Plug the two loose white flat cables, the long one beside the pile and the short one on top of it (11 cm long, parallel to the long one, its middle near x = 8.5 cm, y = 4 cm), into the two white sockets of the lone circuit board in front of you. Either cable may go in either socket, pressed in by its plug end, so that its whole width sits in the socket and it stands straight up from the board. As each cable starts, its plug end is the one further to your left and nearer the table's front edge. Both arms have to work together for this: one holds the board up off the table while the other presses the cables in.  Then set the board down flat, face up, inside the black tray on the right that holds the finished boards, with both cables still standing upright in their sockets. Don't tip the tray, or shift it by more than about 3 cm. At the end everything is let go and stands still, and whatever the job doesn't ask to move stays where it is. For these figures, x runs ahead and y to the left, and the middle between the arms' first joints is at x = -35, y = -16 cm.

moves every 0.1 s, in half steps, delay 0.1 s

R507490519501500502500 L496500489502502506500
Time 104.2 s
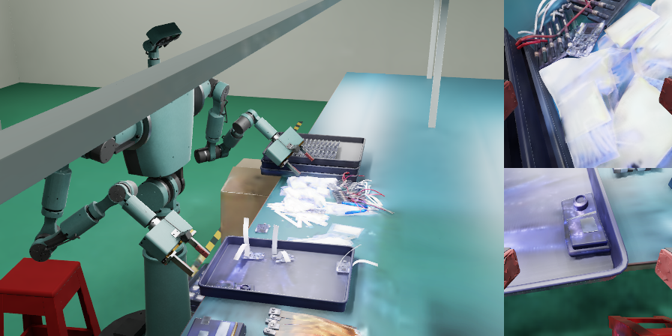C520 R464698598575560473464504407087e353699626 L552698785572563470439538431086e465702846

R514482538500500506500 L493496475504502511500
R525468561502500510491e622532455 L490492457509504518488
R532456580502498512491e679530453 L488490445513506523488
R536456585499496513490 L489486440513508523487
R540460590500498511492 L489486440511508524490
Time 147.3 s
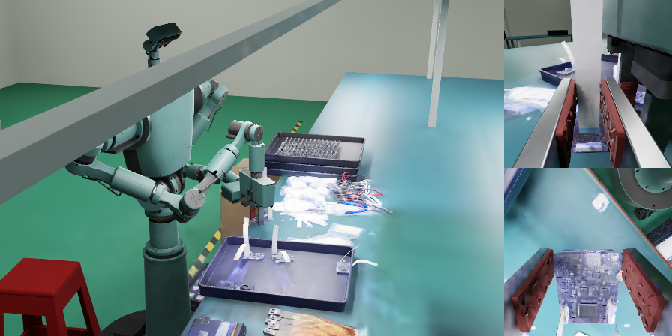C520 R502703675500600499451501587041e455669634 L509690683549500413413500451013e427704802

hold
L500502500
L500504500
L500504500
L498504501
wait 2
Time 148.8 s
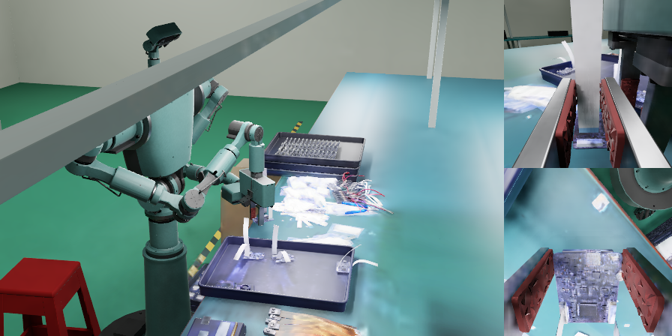C520 R502703675500600499451501587041e455669634 L509691683549500413413500451013e427703802

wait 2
L500502500
L500506500
L498506501
L500504500
L500506500
L500506500
L500506500
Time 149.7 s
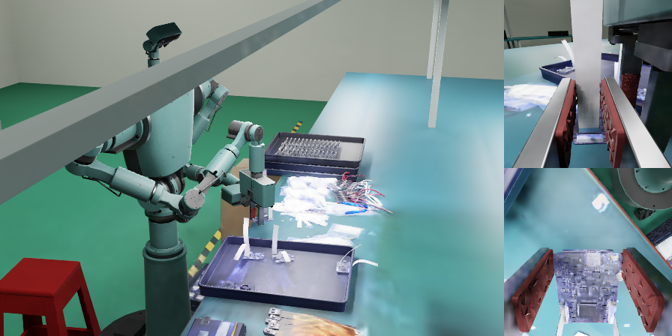C520 R502703675500600499451501587041e455669634 L509692683549499413413500451013e427703802

L500506500
L500506500
L500506500
L500506500
L500506500
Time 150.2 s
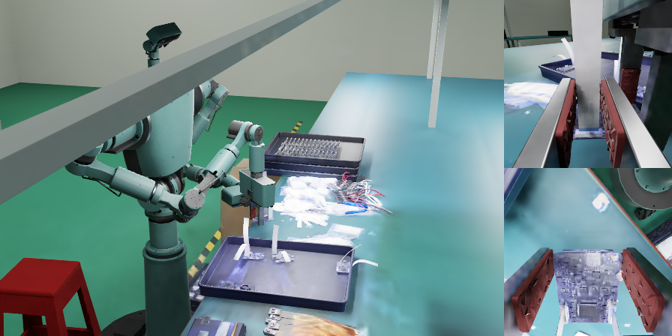C520 R503703675500600499451501587041e455669634 L509694683549499413413500451013e427703802

L500504500
hold
hold
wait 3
L500502500500500500515
L500502500500502500515
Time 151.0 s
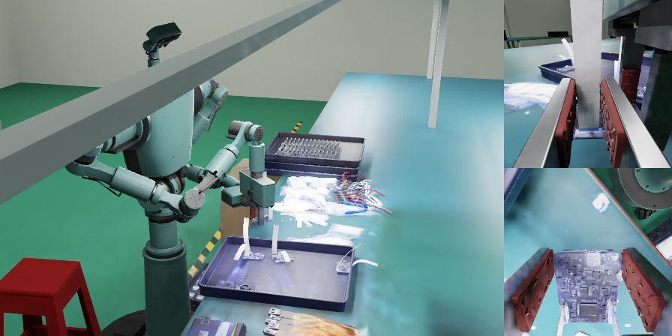C520 R502703675500600499451501587041e455669634 L509694683549499413413500451018e427703802

L500498500500502500505
hold
hold
hold
L495498508
L491496516
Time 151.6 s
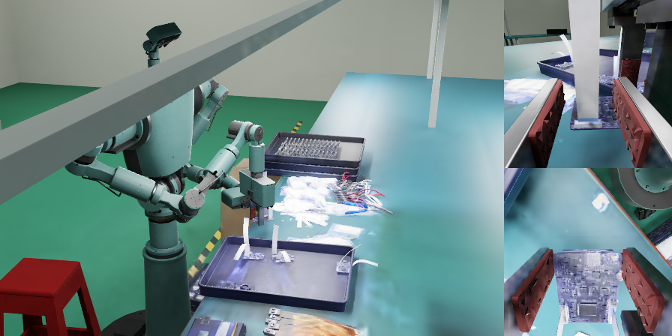C520 R502703675500600499451501587041e455669634 L509695684548500412412500452028e427704804

L491494540
L491490561
Re495508517 L498488580
Re494510519 L505484594
R499482492 L505488577
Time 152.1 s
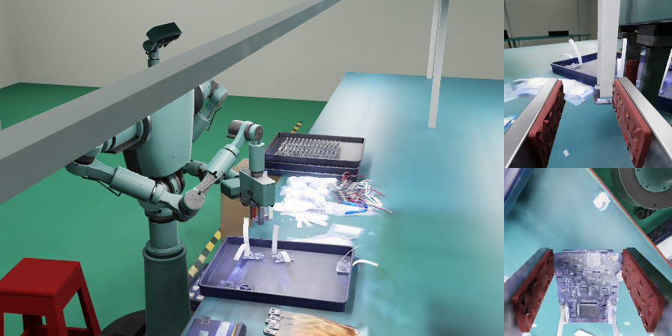C520 R503703675501600499451501587041e456668634 L508691702548500412412500452028e427704818

R501464478 L504494556
R499442462 L502498529
R498424449 L500500506
R498434432
R497450418e505492473
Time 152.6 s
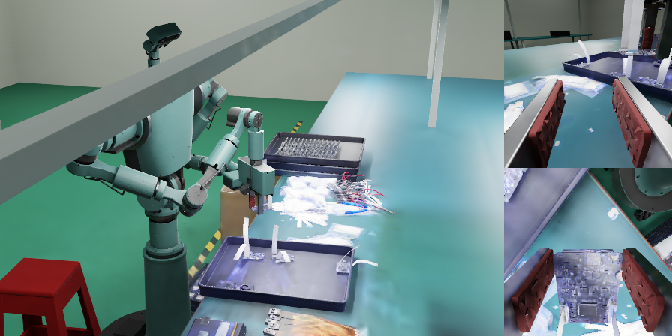C520 R502689666500600500450501587041e458665631 L509690709548500412412501452028e428704829

R498474407e495504463
R497492405
R495498401
R495502400
R495502400
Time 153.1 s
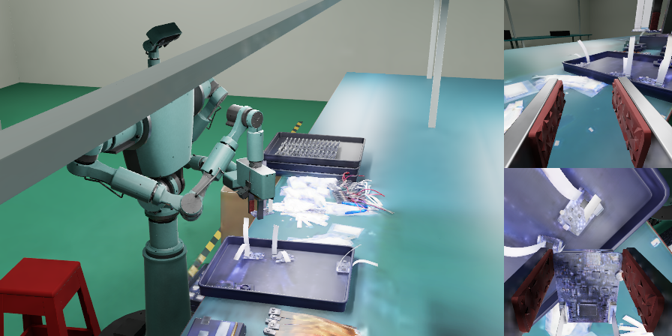C520 R501684642501600500450501587041e456664617 L509690709548500412412501452028e428704829

R495502401
R495510401
R495518401
R494542421
R496566442
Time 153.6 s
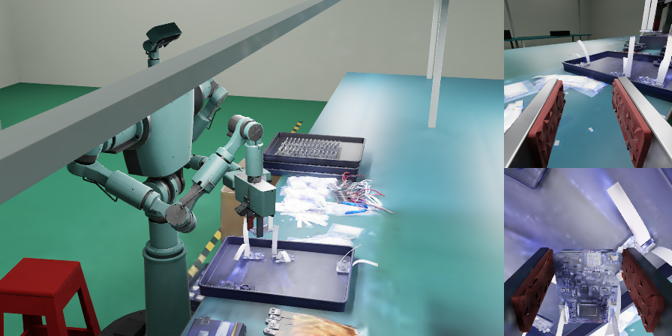C520 R500686616501600500450501587041e450665601 L509690709548500412412501452028e428704829

R497582463
R496590478
R496582489
R495572493
R496556495
